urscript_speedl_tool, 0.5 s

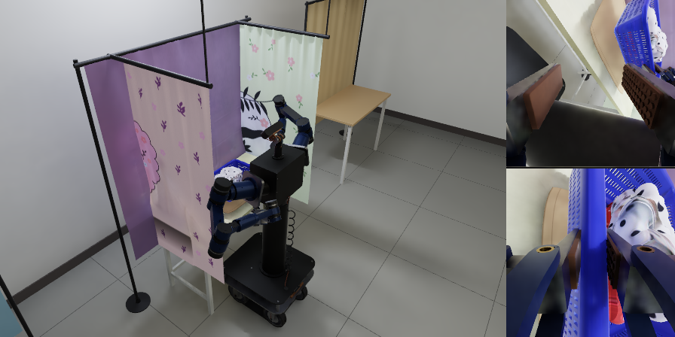R -48 1456 2059, -73 67 -9, -62 -61 49, 17. L -3 1444 1708, -35 56 75, -3 -80 59, 54. Camera 1625, 0 55 84, 100 0 0

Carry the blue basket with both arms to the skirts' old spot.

speedl(in_tool([-0.003, 0.008, -0.006, -0.04, -0.01, 0.02]), a=5) # right
rq_move(255) # right
speedl(in_tool([0.000, 0.000, 0.000, 0.00, 0.00, 0.00]), a=5) # left
rq_move(69) # left
